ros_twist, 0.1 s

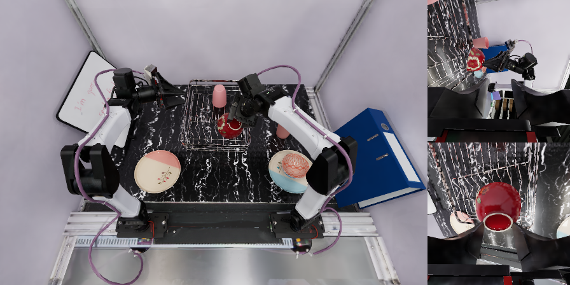R 360 -70 204, 48 24 -85, -15 -93 -34, 60. L 394 141 317, 39 -91 -14, -7 -18 98, 48. Camera -121 11 854, 51 1 -86, 0 -100 -1

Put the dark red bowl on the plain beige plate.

right_twist: {linear: {x: -0.022, y: -0.006, z: -0.009}, angular: {x: 0.52, y: 0.06, z: 0.09}}
right_gripper: {position: 0.018}
left_twist: {linear: {x: -0.020, y: -0.063, z: 0.003}, angular: {x: 0.00, y: 0.00, z: 0.00}}
left_gripper: {position: 0.048}
